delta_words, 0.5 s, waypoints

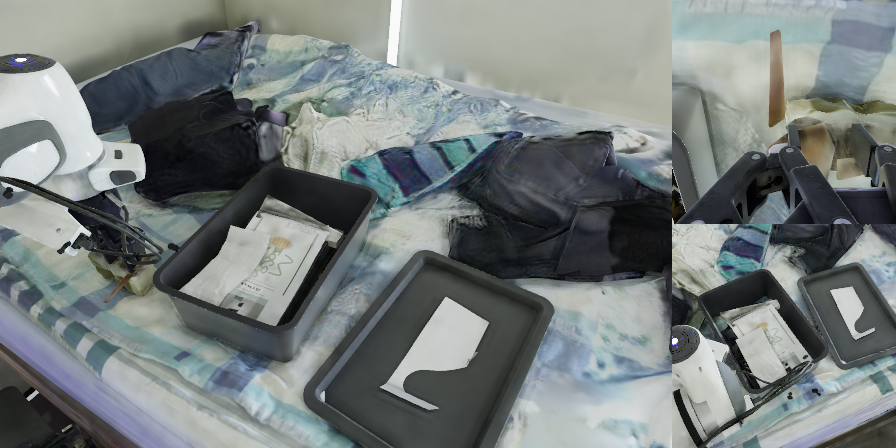R -351 537 542, 0 100 8, -90 -4 43, 41. Camera 657, 0 65 76, 100 0 0

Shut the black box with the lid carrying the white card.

R right 0 tipaway 0 open 21
